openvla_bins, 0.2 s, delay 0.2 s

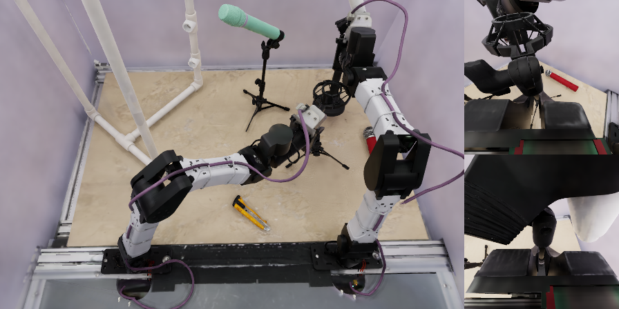R 339 -302 977, 13 -60 79, 99 9 -9, 10. L 244 -77 877, 78 -55 31, 63 67 -40, 9. Camera 964, 0 -48 -88

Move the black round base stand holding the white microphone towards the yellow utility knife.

127 114 105 156 128 128 0 128 128 128 127 128 128 0
